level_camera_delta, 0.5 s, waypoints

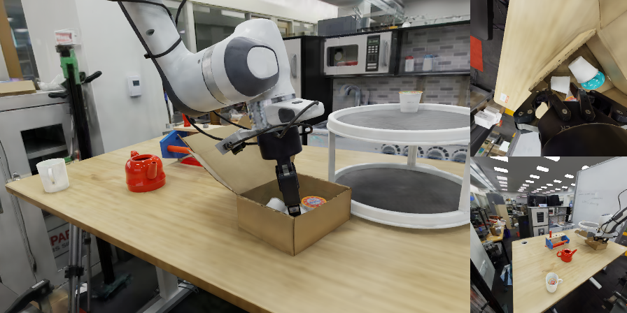R 89 285 515, 15 97 -17, 10 16 98, 53. Camera 326, -2 30 95, 100 8 0

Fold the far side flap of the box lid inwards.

R479442555507437519456
